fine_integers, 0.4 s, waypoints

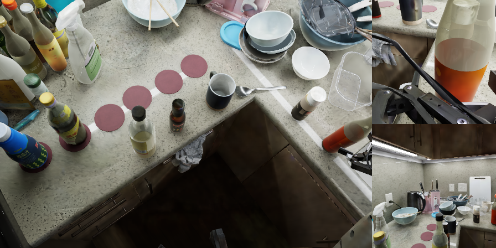R 420 -328 90, 61 71 -35, 76 -65 -1, 88. Camera 156 201 853, 37 -8 -92, -4 -100 7
41965,-32771,8984,-20520,-9330,-14140,8815

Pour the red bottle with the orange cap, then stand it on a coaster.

43164,-31448,8901,-20636,-9598,-13831,4822
